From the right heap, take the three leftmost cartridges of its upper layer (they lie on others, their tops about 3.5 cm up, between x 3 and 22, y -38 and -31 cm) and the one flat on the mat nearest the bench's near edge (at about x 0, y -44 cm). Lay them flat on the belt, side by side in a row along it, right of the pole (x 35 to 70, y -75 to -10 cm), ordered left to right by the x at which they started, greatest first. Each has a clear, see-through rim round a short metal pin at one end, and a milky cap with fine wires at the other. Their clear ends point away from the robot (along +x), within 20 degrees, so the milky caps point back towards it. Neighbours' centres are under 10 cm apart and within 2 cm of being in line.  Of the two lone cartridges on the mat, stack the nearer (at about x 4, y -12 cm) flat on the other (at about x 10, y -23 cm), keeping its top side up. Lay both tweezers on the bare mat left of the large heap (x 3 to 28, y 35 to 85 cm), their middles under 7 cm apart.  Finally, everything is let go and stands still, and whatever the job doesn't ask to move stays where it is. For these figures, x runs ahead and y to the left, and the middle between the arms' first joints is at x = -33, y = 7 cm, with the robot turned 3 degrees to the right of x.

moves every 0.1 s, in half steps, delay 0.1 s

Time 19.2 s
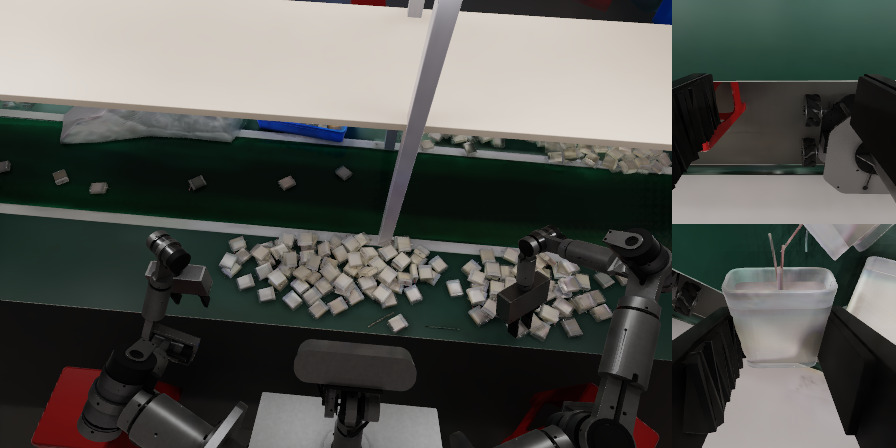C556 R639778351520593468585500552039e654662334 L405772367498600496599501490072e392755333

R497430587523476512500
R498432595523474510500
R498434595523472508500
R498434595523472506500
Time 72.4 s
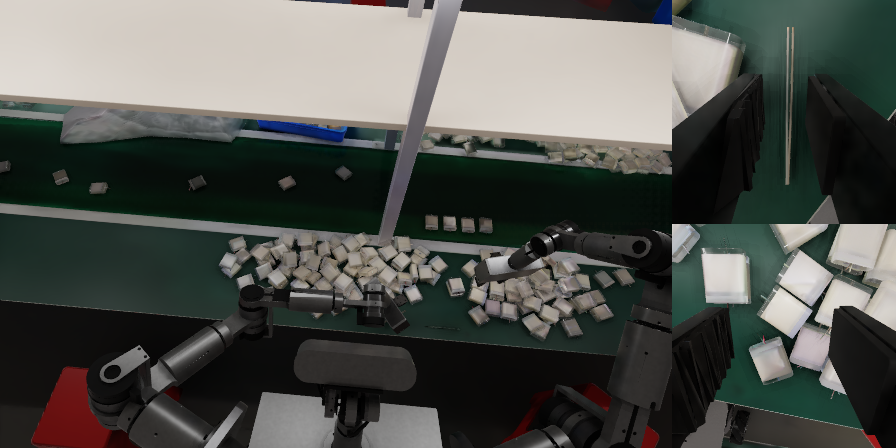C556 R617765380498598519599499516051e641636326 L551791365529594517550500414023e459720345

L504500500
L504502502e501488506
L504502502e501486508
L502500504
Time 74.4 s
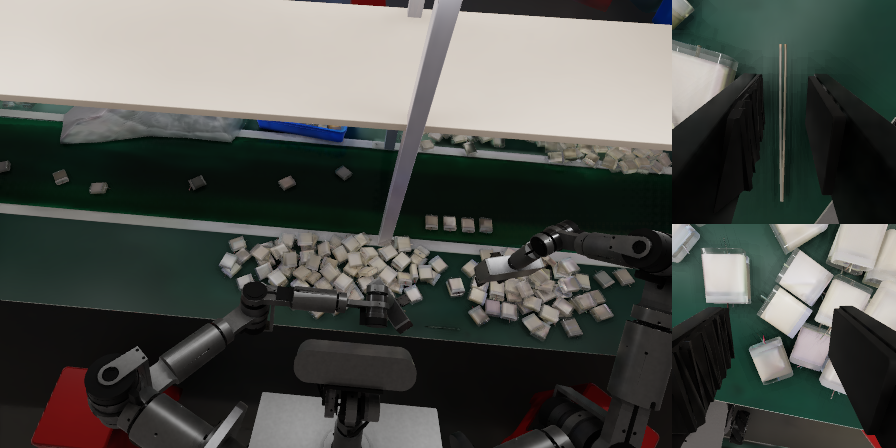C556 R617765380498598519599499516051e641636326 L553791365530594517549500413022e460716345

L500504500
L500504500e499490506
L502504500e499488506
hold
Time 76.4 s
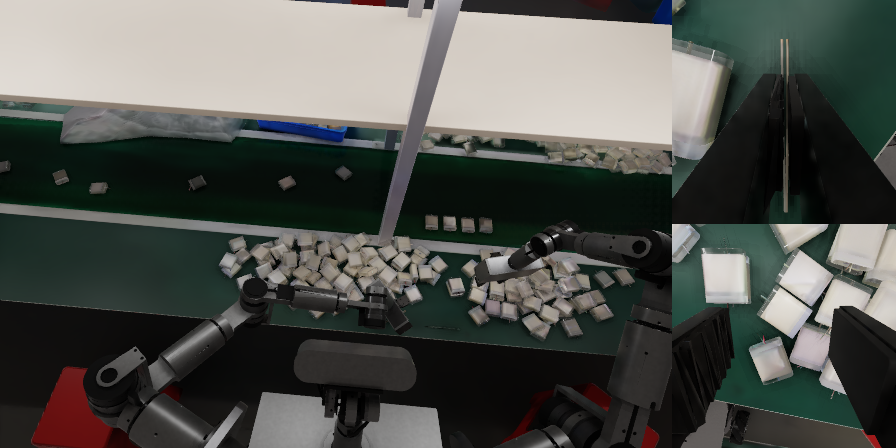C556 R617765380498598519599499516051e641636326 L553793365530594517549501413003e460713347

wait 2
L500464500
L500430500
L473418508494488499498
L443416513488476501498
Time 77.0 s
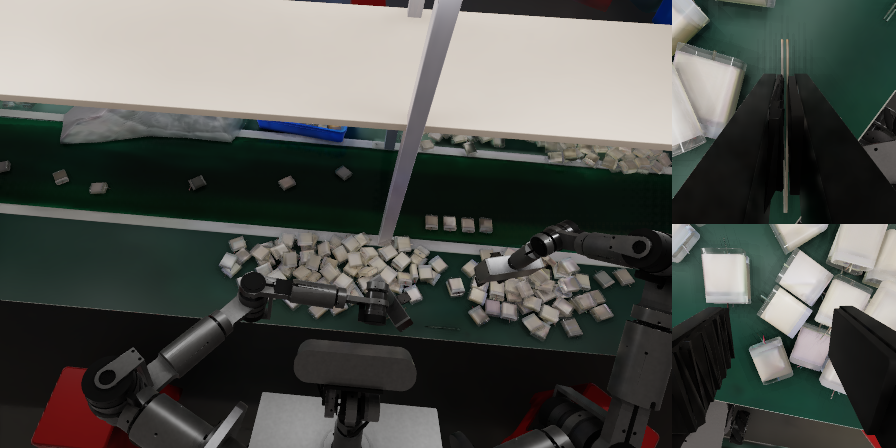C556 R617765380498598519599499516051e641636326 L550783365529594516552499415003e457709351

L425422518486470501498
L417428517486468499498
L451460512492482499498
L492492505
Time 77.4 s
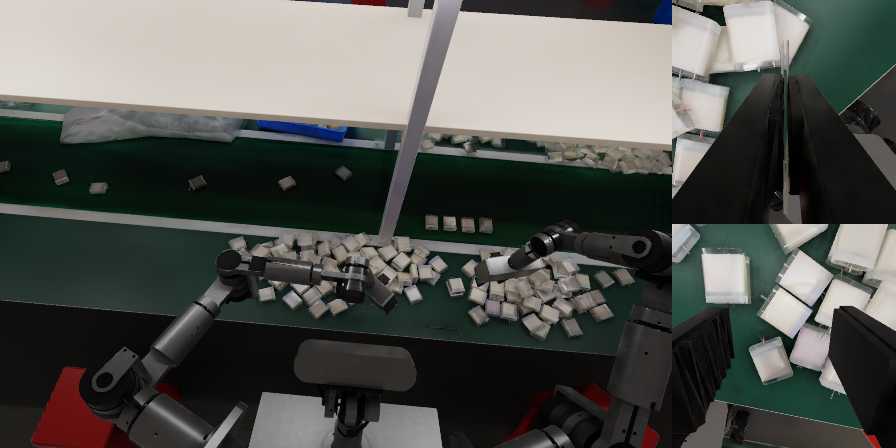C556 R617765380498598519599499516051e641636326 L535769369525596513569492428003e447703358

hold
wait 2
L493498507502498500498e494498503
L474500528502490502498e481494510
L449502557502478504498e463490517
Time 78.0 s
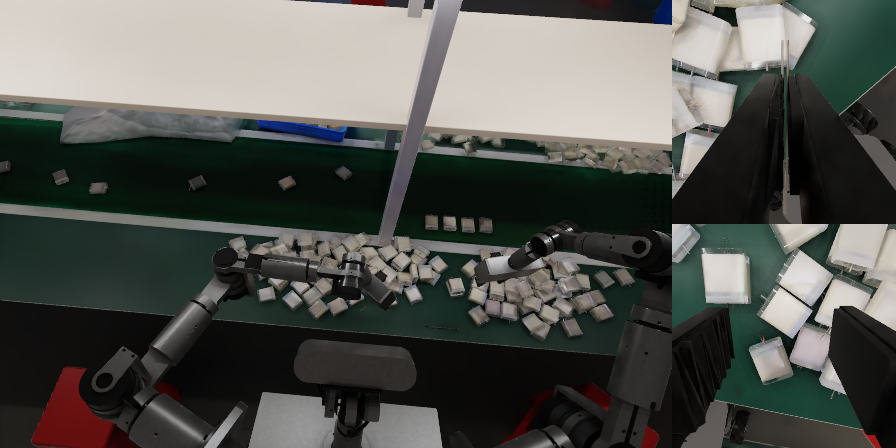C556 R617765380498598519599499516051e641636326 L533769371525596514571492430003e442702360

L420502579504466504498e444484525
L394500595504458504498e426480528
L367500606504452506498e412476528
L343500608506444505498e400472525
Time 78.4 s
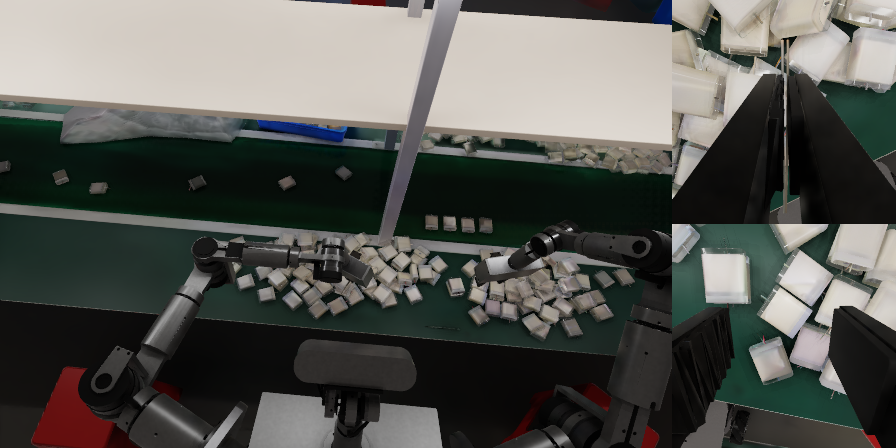C556 R617765380498598519599499516051e641636326 L511769391515596523589496455003e428698365

L322500604506438505498e389470518
L303500593506434505498e382468508
L290500576506430505498e377468498
L282502555504428504498e374470487
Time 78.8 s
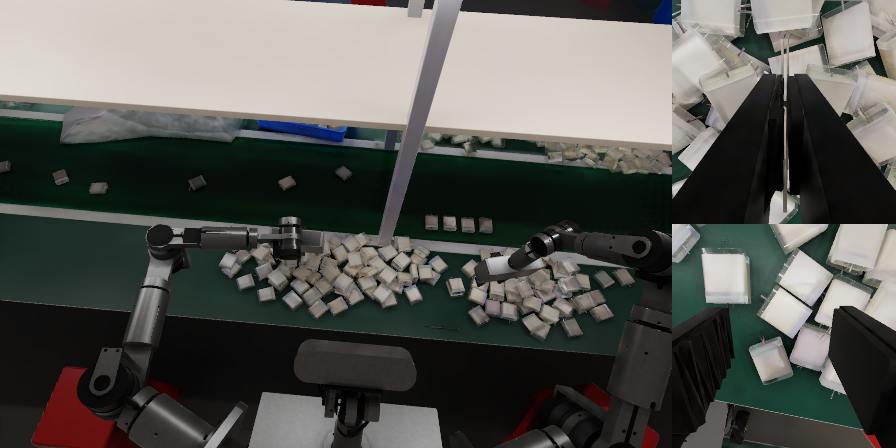C556 R617765380498598519599499516051e641636326 L469770410497595531600501505003e403692367

L280504531504428502498e373474475
L284506508504428502498e379478464
L296506487502430502498e388480455
L315508470502434502498e397484449
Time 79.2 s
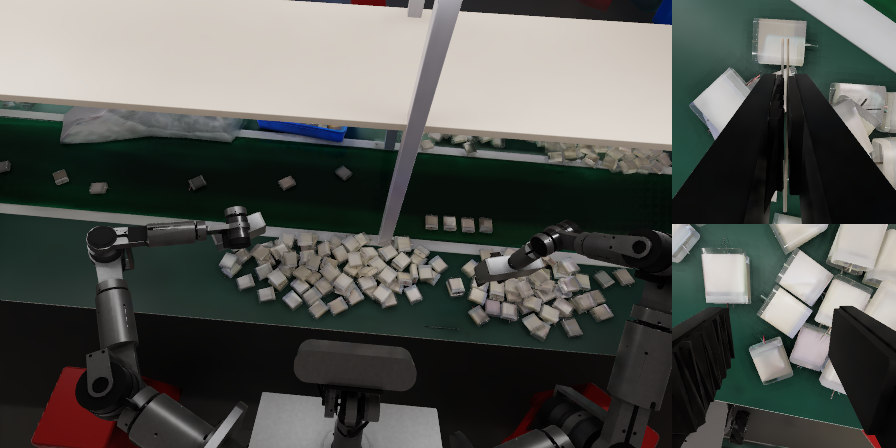C556 R617765380498598519599499516051e641636326 L422771412479594527582501558003e377687360

L336512456502438500498e407488446
L359512448502446498498e417492445
L383512448500454498498e431496448
L412510451500462500498e450498456
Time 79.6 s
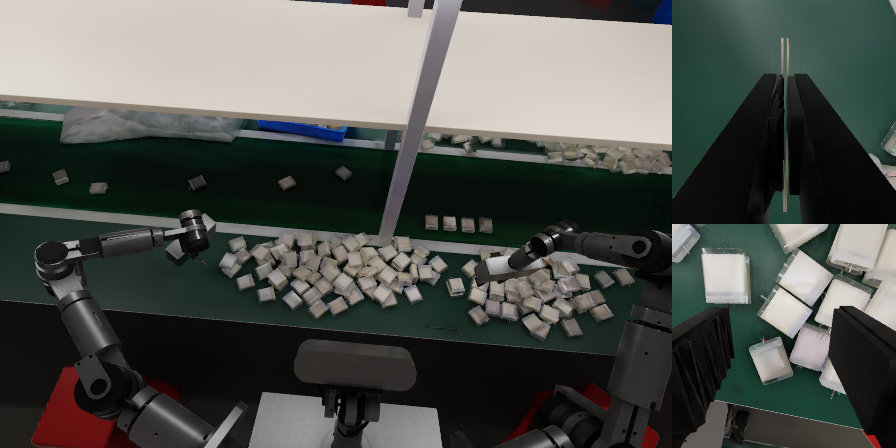C556 R617765380498598519599499516051e641636326 L391773402470594517551500586003e360685350

L441508463500472500498e465498469
L466504479500486500498e480500480
L487502493e491500491
hold
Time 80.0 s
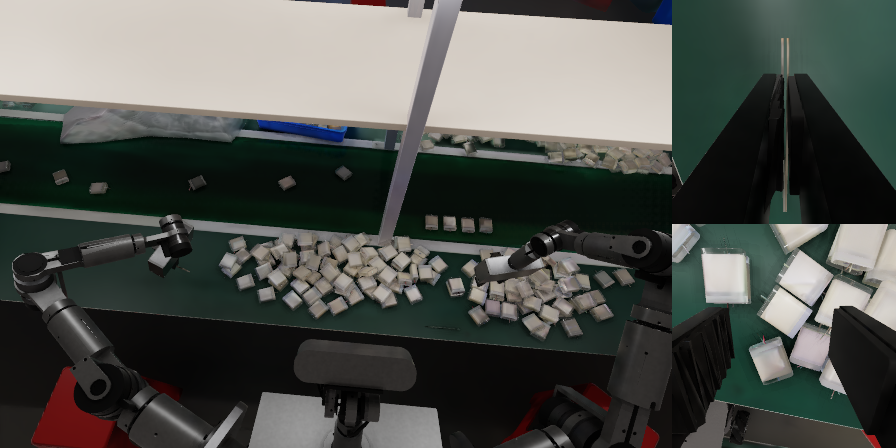C556 R617765380498598519599499516051e641636326 L383774396468594513539500592003e354685345

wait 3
L500512500
L500524500
L498528498
L500526498
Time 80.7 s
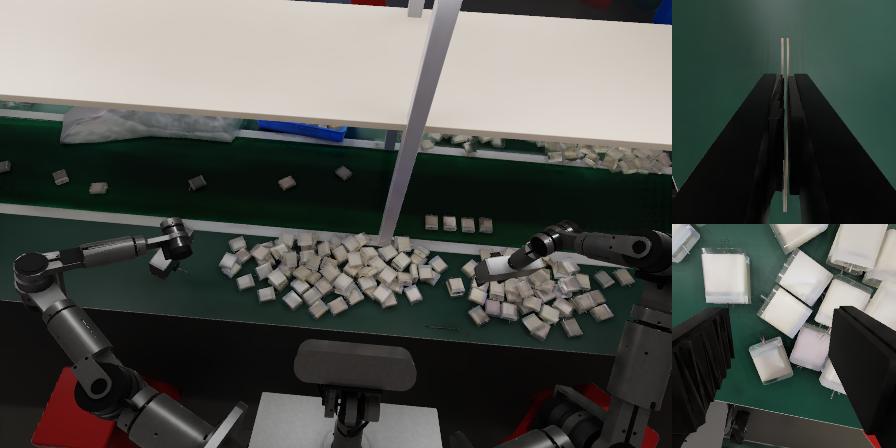C556 R617765380498598519599499516051e641636326 L383778396468594513539500592003e355685345

L500526498
L500528498
L498520498
L498520498
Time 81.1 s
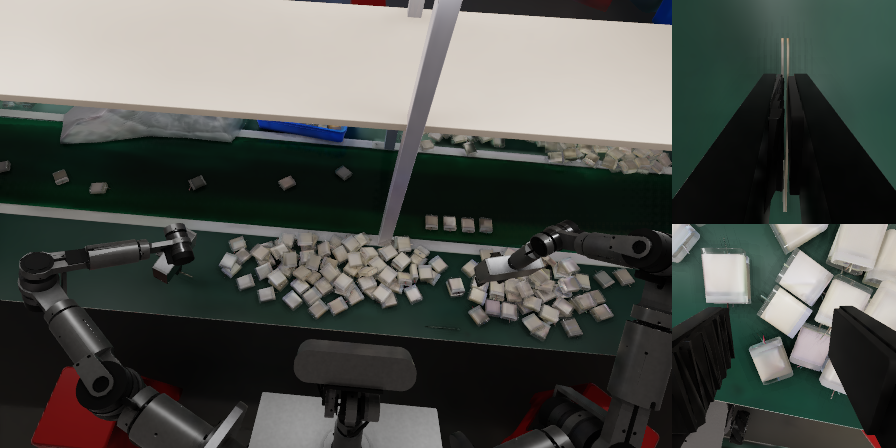C556 R617765380498598519599499516051e641636326 L383784396468594513539500592003e356686346

L500524500500498498498
L500526500
L500528498
L500528498
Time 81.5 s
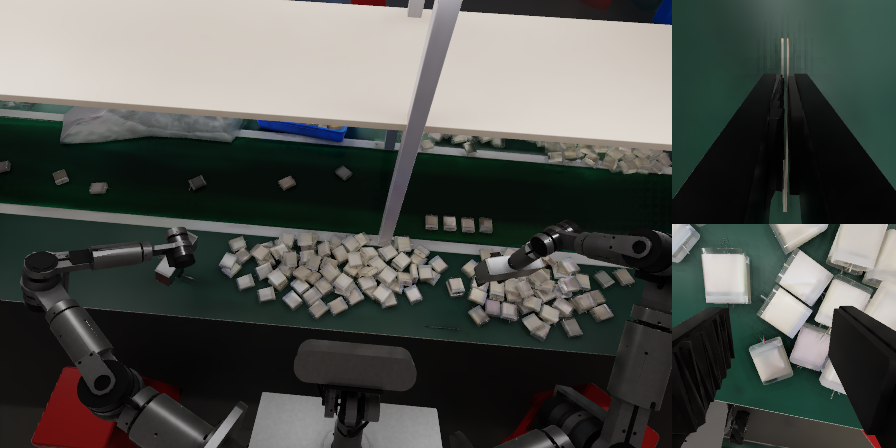C556 R617765380498598519599499516051e641636326 L383789396469594513538500593003e357688347

L498528498
L500518498e502516502
L500506498500500500520e498514498
L500504498500500500520
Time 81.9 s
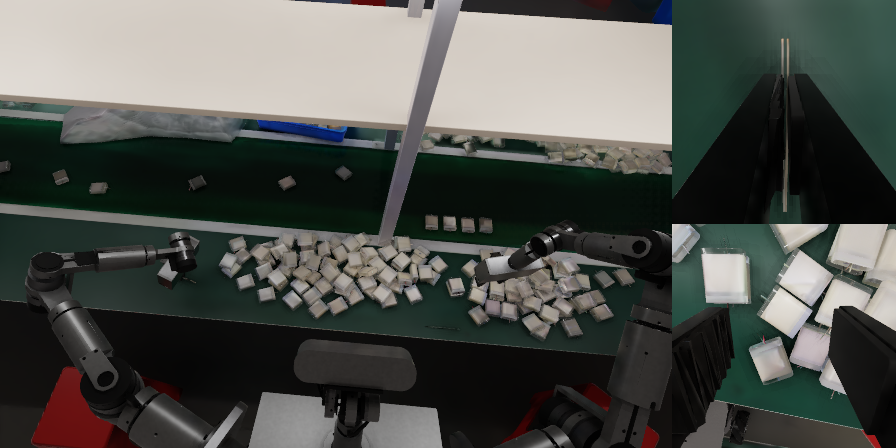C556 R617765380498598519599499516051e641636326 L383793396469594513538499593017e357690348

L500498500
L500494500
L500470500
L500446500
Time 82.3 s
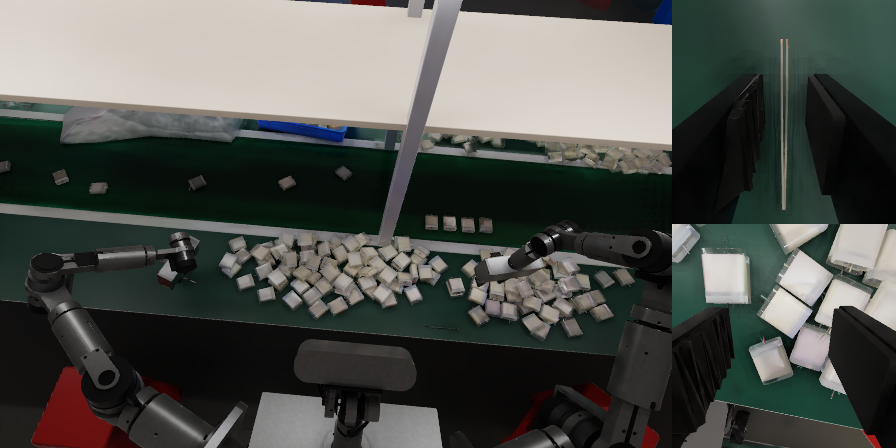C556 R617765380498598519599499516051e641636326 L382790396468594513538500593022e357689347

L532430497500514496500
L561420491497528494500
L579424489499532492500
L591430486499532492500
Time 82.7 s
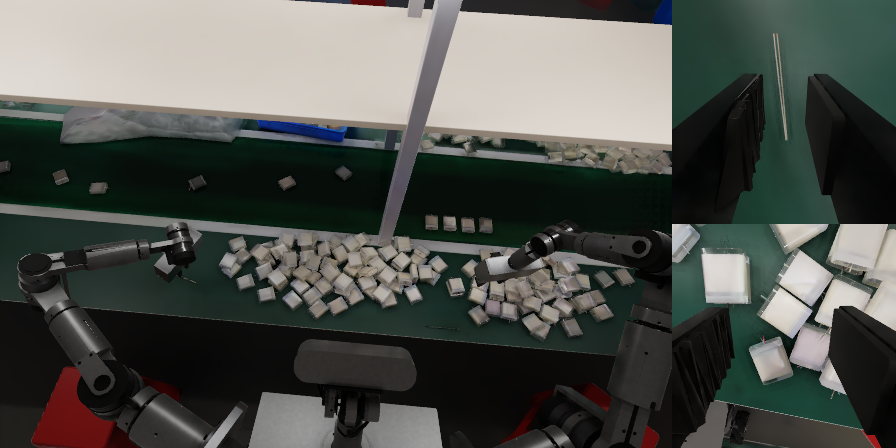C556 R617765380498598519599499516051e641636326 L393775394474595516553500585022e355686346

L551462492488564505500
L514490501479596516500
L500500500475598518500
L500500502475598518500e498510500
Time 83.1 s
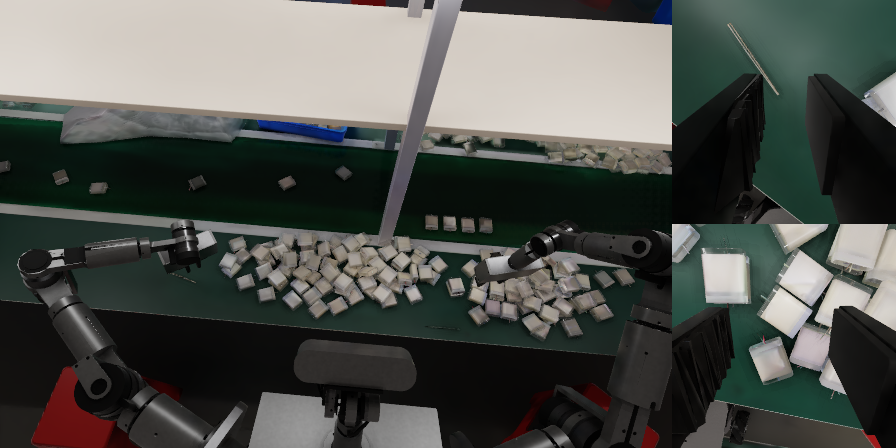C556 R617765380498598519599499516051e641636326 L400769393477596518593516534022e356685347

L500500500487552509500e498512498
L500502498498506500500
hold
hold
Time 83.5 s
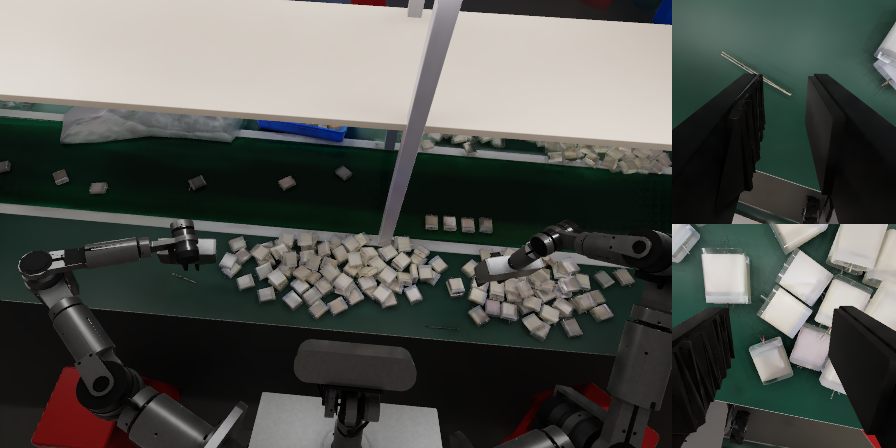C556 R617765380498598519599499516051e641636326 L400769393477596518597521512022e357686347

L508500503500504500500e504500504
L528502518502510498500e515502515
L555502533504520496500e528506526
L582502545503528494500e543510536
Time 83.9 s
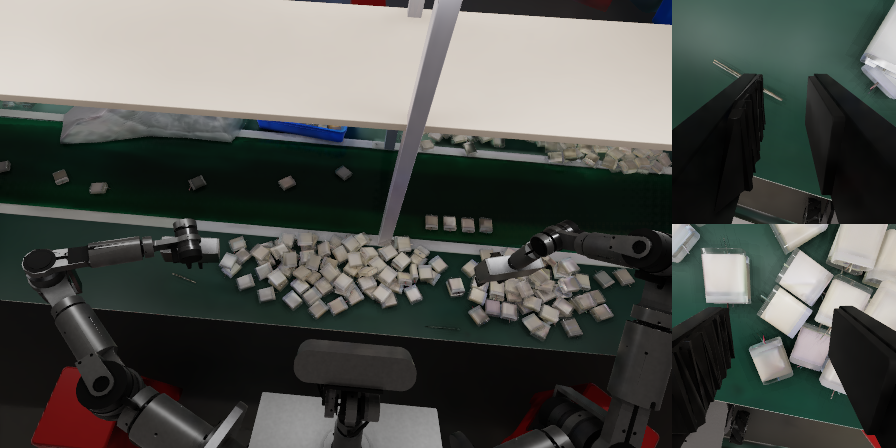C556 R617765380498598519599499516051e641636326 L406770397480596521598519504022e360687350

L611502555505536492500e558516543
L639502556507544489500e570520548
L665506550507550487500e584526549
L690506542507556487500e596532548
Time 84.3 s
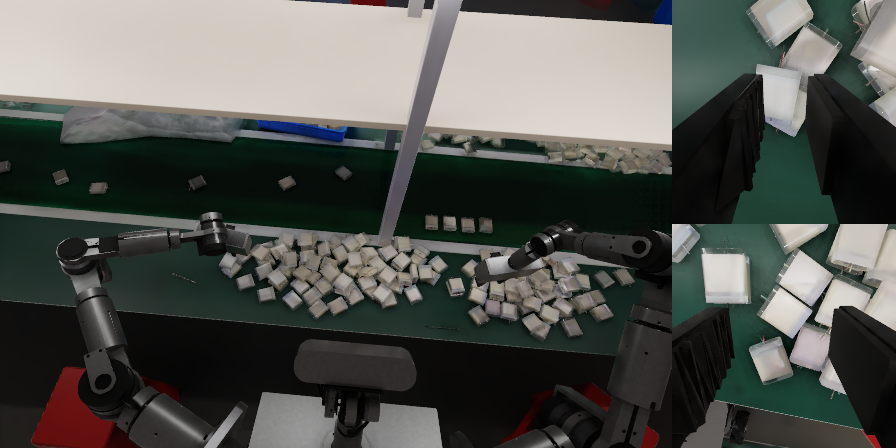C556 R617765380498598519599499516051e641636326 L436770409497596529595512472022e375691359

L709504528509558483500e608538543
L726504509508560481500e615546532
L734506486508560481500e622550522
L740504463508560479500e627554509
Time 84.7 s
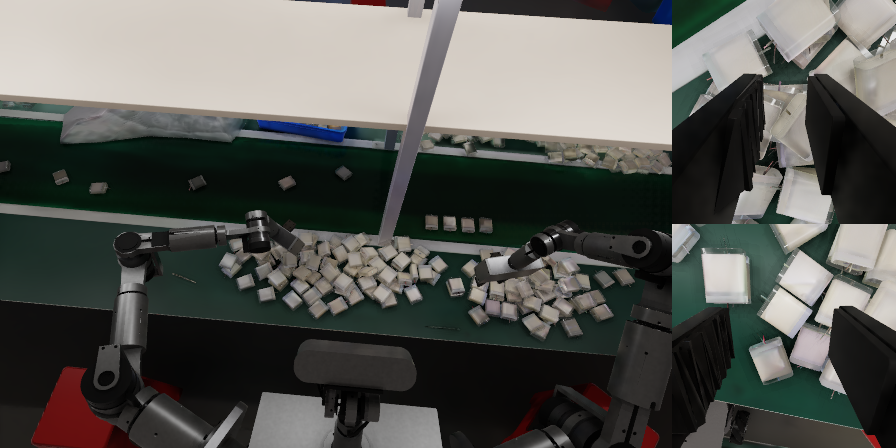C556 R617765380498598519599499516051e641636326 L484771413524592531574504432022e399700365

L734502442510558477500e626556495
L726502424510556475500e623558481
L711502408508552477500e622556469
L696500395506546477500e615552460
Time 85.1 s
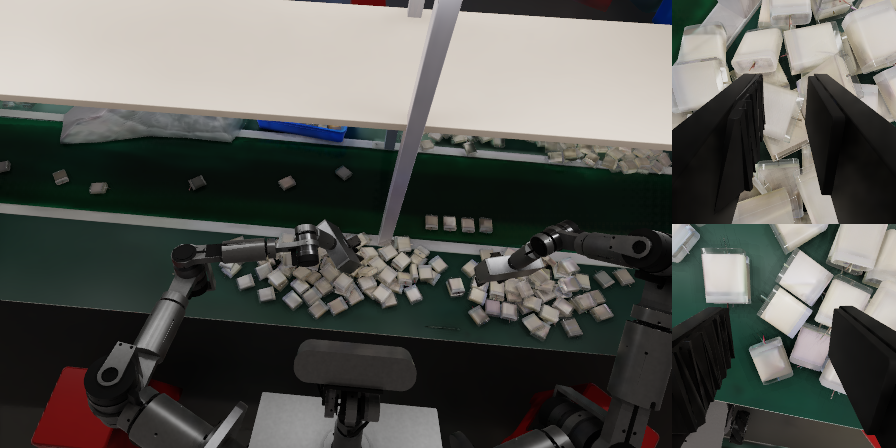C556 R617765380498598519599499516051e641636326 L534771398552583522538500408022e425712363

L677500388506542477500e606548451
L655500384506538477500e594544446
L633500386506532479500e581538443
L611502394505526484500e571532442
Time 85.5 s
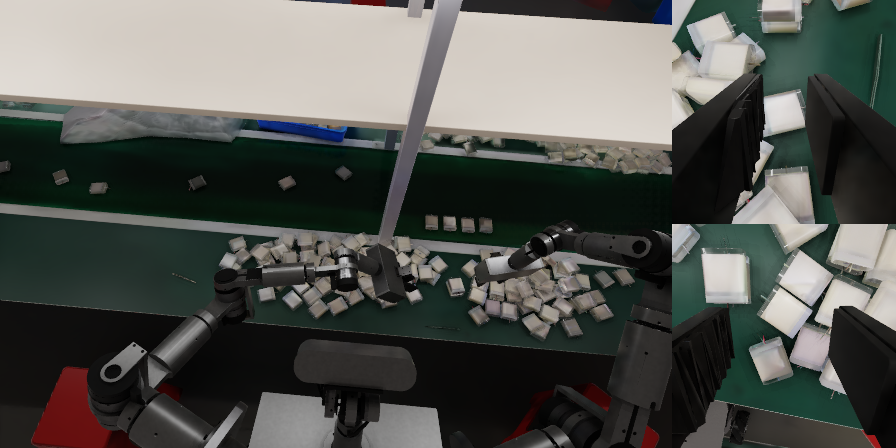C556 R617765380498598519599499516051e641636326 L569770374570571508509502400022e446721352

L588502406503522488500e562524447
L568500422503518490500e546518456
L547500442501512492500e531512467
L525500466500506496500e516508481
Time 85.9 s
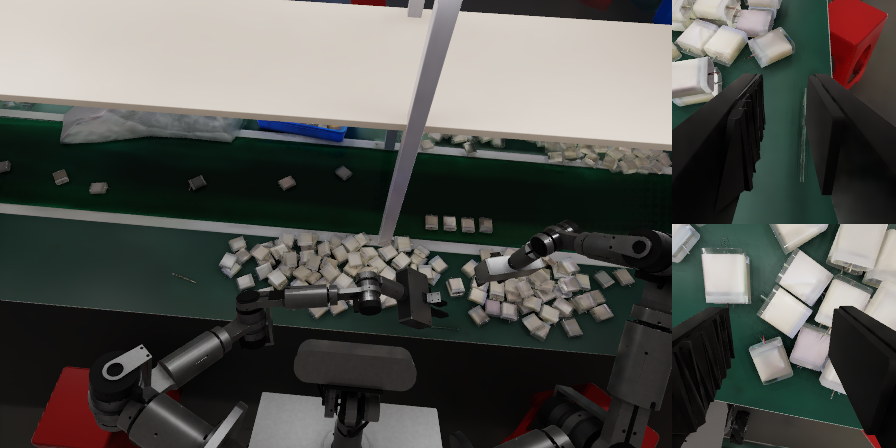C556 R617765380498598519599499516051e641636326 L584770357576565500496504400022e456726343

L509500487e505504494
hold
hold
hold
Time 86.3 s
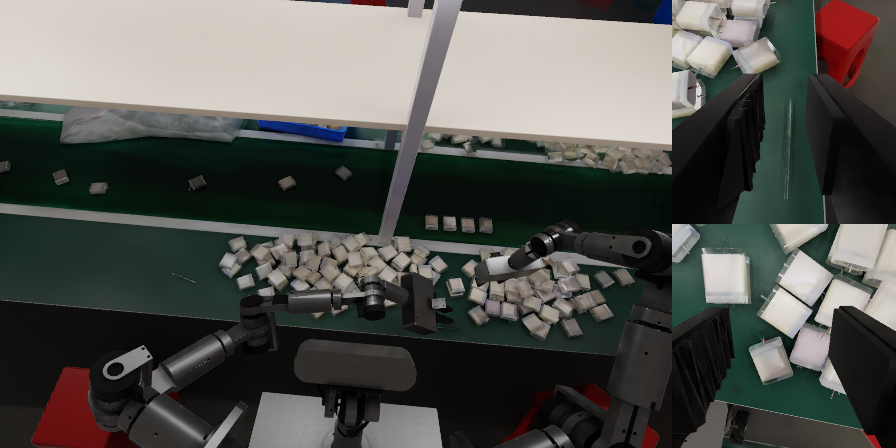C556 R617765380498598519599499516051e641636326 L585770356576565499495504400022e459726340

hold
L504516496e504502496
L513554483498504500500e517502483
L518586480496504502500e531500469
L516592495498498502500e537498463
L511574511502494500500e531498465
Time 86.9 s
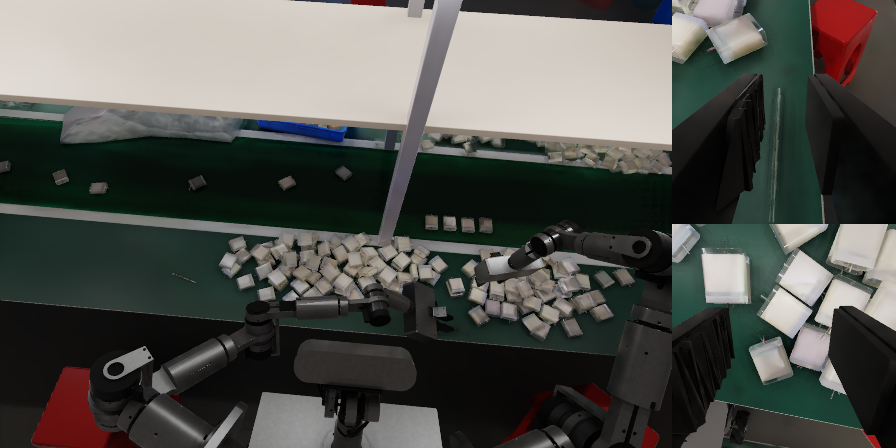C556 R617765380498598519599499516051e641636326 L589785354576564497494503400022e463726337

L507542513504494500500e520498476
L503516506e507500491
hold
hold
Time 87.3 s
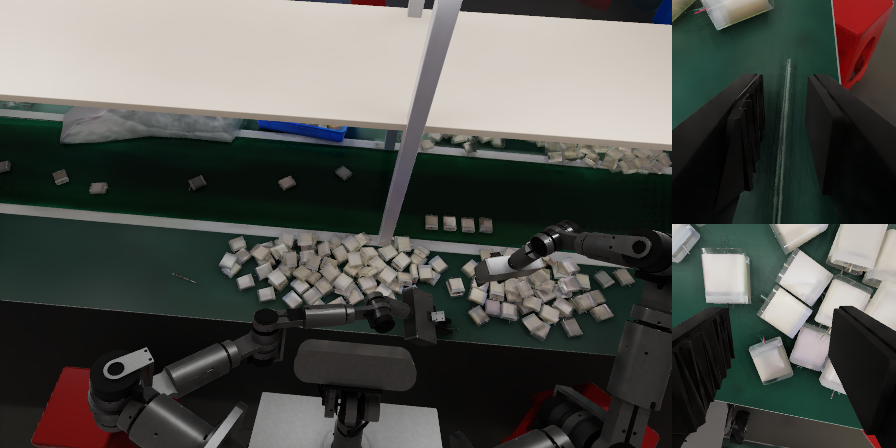C556 R617765380498598519599499516051e641636326 L589791356576565500497504400022e466726333

hold
hold
L500500498
L500504498500502498500
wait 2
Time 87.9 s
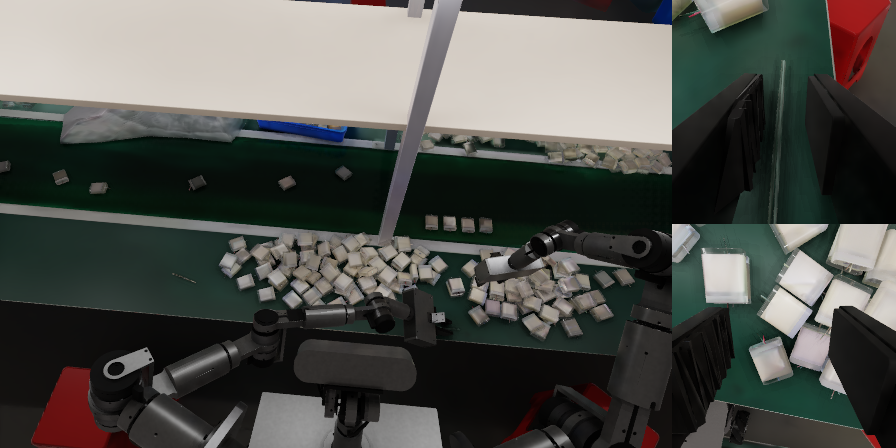C556 R617765380498598519599499516051e641636326 L589792356577564500495505400022e466726332

L500502500
L500504500
Le503488506
L500504500e504486506
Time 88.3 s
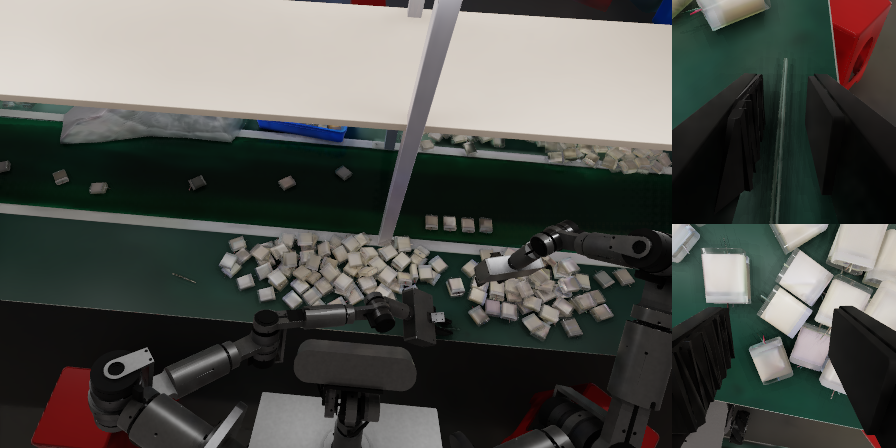C556 R617765380498598519599499516051e641636326 L590792355577563499496504400022e466726332

L500500500
L500500500
L498504504
hold
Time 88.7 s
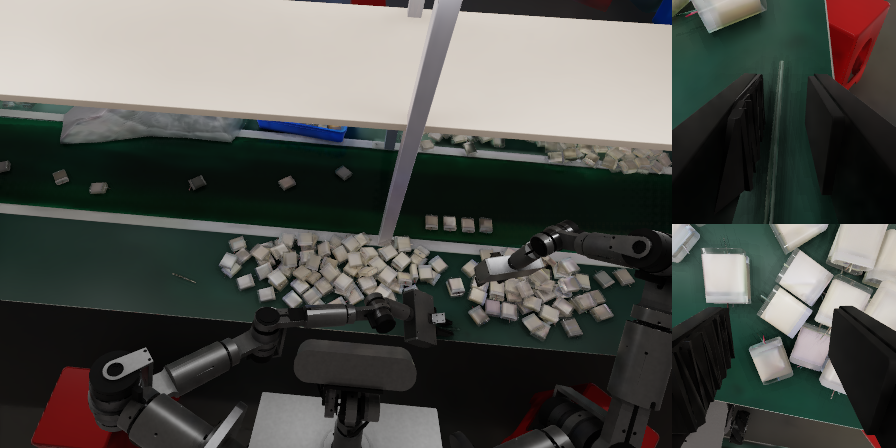C556 R617765380498598519599499516051e641636326 L590792355577563499495504400022e467725333

hold
hold
L498500500500500500478
L500500500500500500478
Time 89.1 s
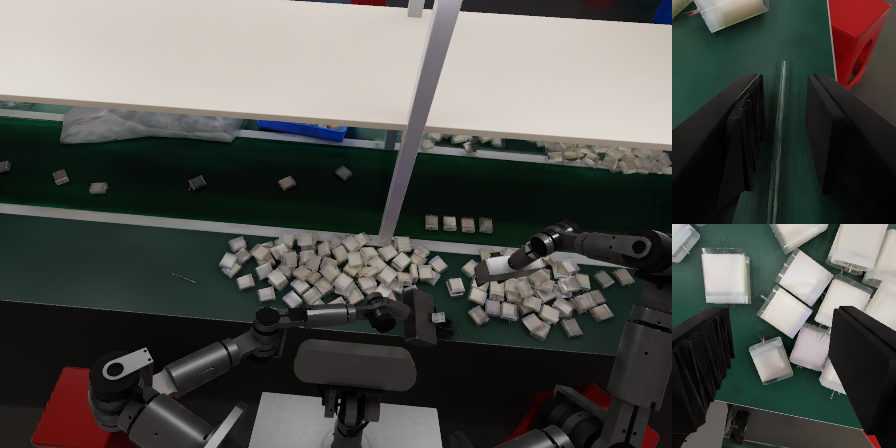C556 R617765380498598519599499516051e641636326 L590792355577563499496504400005e467725333

hold
hold
hold
L500464500
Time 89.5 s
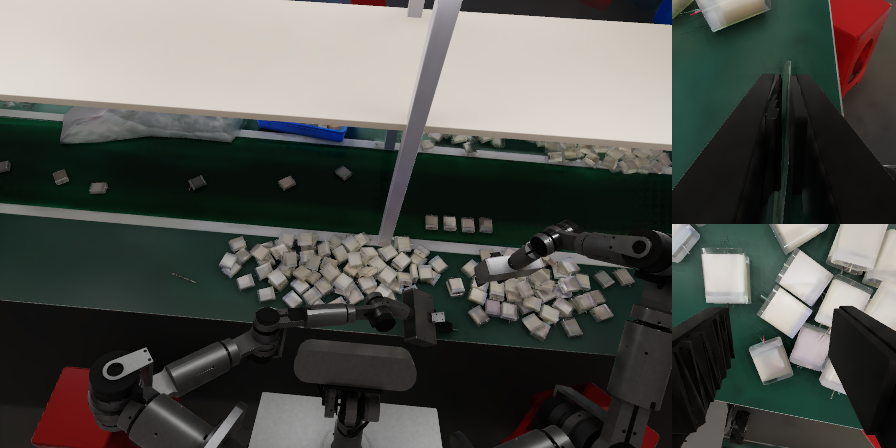C556 R617765380498598519599499516051e641636326 L590792355577563499496504400004e466723335

L500430500
L467420513499494514496
L439420519496484528496
L424420531500482526496
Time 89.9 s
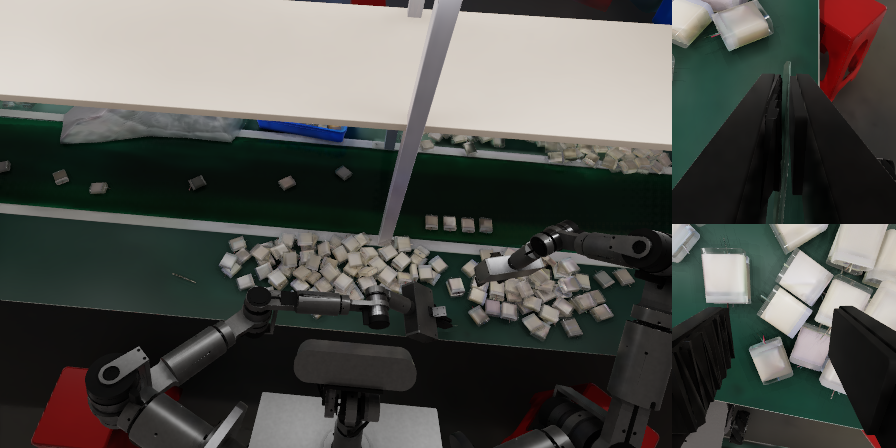C556 R617765380498598519599499516051e641636326 L583777356569572502502500400004e460714346

L416424527500480520496
L412430530500478520496
L412432526500476518496e461428537
L416430525499474516496e461430531
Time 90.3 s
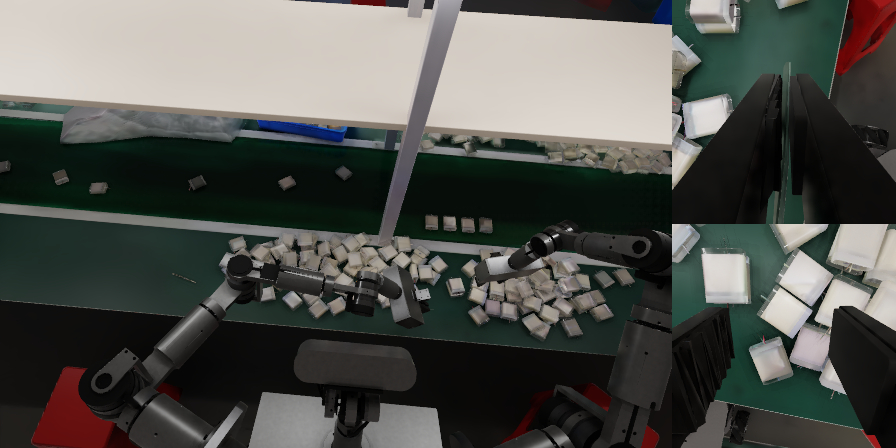C556 R617765380498598519599499516051e641636326 L563762361555583512520501402004e452700356

L414430527499474516496
L453458514501486508496
L494486504
hold
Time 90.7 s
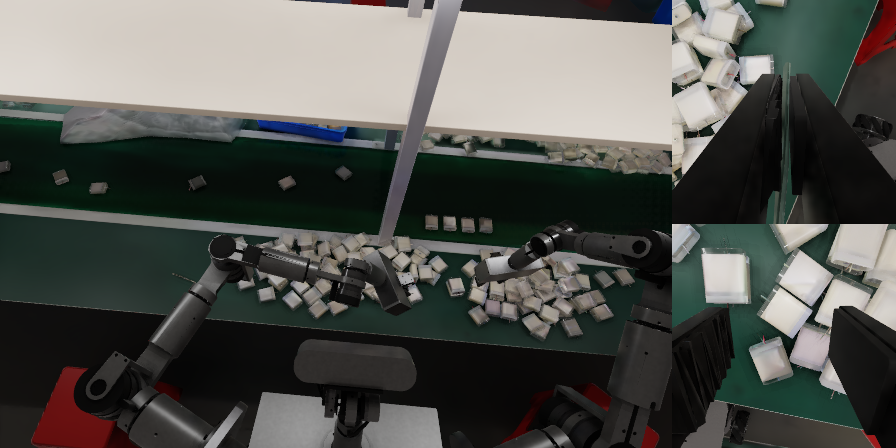C556 R617765380498598519599499516051e641636326 L553753365547586518531503405004e446691360

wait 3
L498500502e498504500
L497498508500496498496e496510502
L496496520502490496496e492518503
L491492531502486496496e490526503
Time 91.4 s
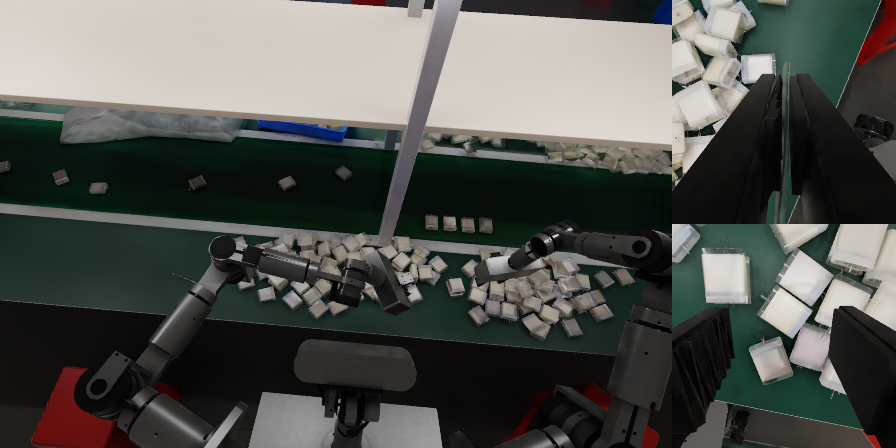C556 R617765380498598519599499516051e641636326 L552753367548586520534503406004e446693360

L485492541502482496497e488534503
L481490554503478494497e484542503
L470490567503472492497e480550502
L459492580503464492497e476554500
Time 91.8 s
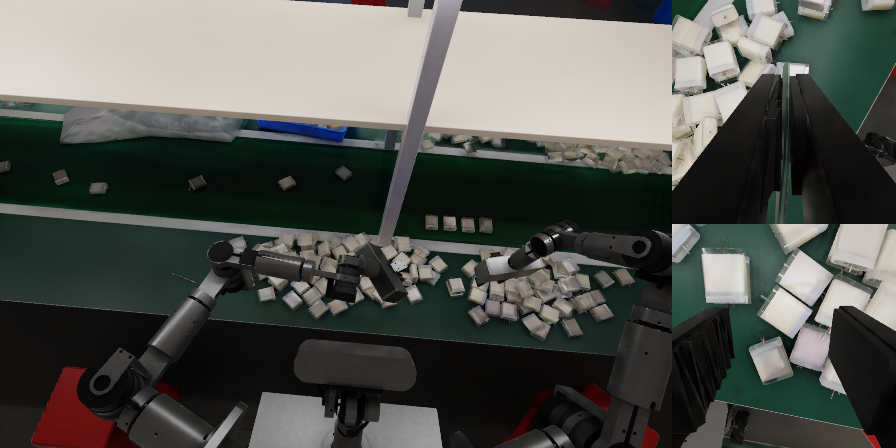C556 R617765380498598519599499516051e641636326 L547750379547583531550504414004e442702361

L445494589503460492497e474558498
L426498597501454490497e469564495
L405504607501446490497e465568493
L385512608501442492497e465568487
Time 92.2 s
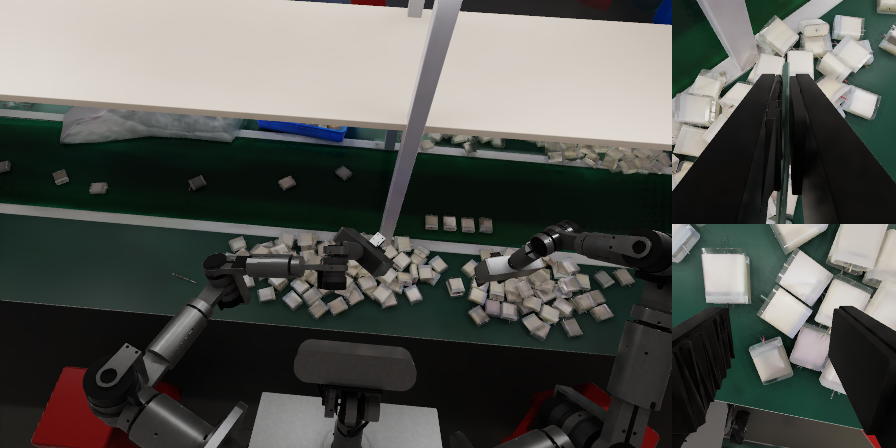C556 R617765380498598519599499516051e641636326 L531749401538578549578501437004e436715359

L362520604501438492497e462568483
L338530596501432494497e460570479
L316538584500428496497e460568475
L301544567500426498497e457566472
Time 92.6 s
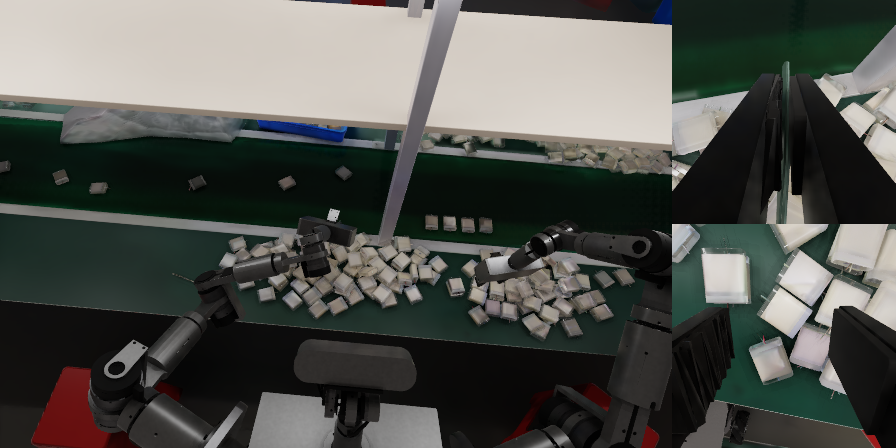C556 R617765380498598519599499516051e641636326 L497754422512576564599497485004e428729355

L287548546500424500497e457564468
L281550523500424502497e455560466
L281550499500426504497e457556464
L285548476503428508497e457552462
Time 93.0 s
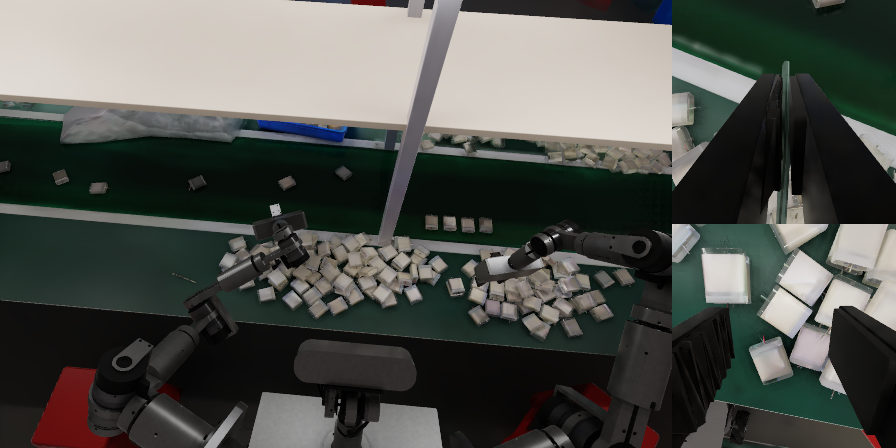C556 R617765380498598519599499516051e641636326 L449763428473575560591498542004e419742348

L298544457503430510497e459546461
L316536441501436510497e463540463
L336528434501442512497e467534465
L358520432503450512497e469530467
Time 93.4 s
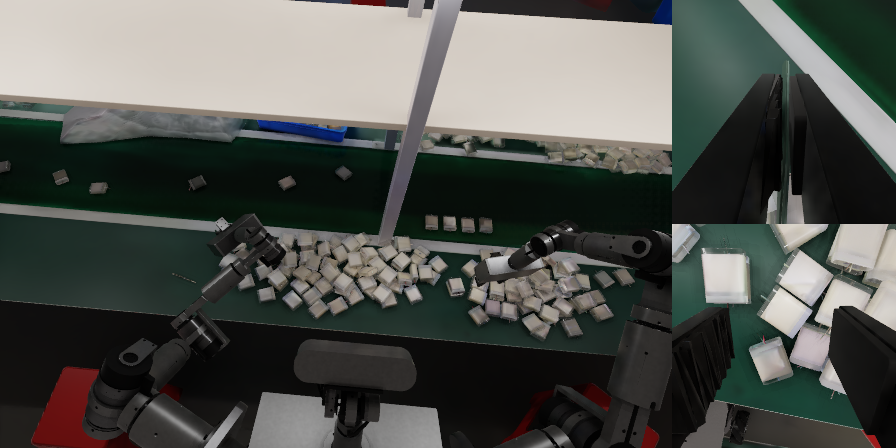C556 R617765380498598519599499516051e641636326 L408771417441570540559503581004e411750341

L386514435503458512497e473524470
L411510443501464510497e480518478
L438506457501476508497e487512483
L464504475500486504497e491508489
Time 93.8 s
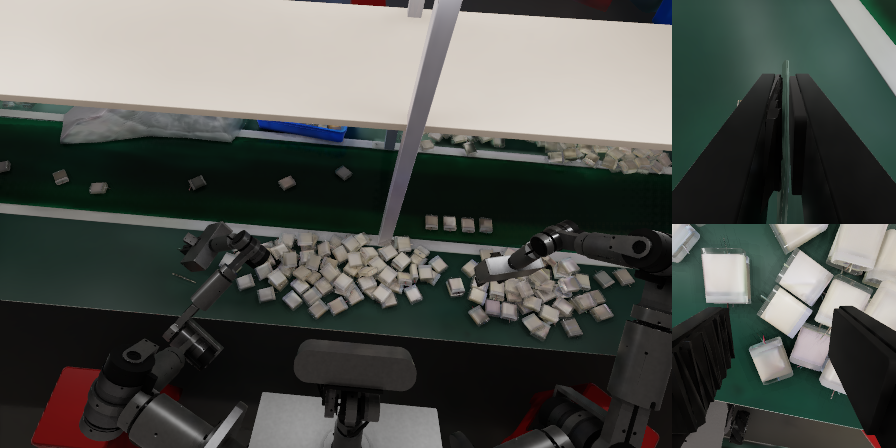C556 R617765380498598519599499516051e641636326 L389773405428565524535504593004e407754336

L485502489e496502496
L496500496
hold
hold
